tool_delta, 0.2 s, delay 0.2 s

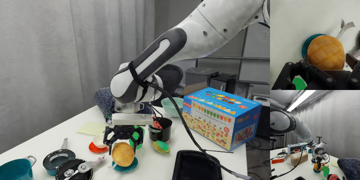R -60 433 519, -12 96 -24, -96 -17 -21, 88. Camera 479, -1 32 95, 100 2 0

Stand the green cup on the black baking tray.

R512500451503499487500
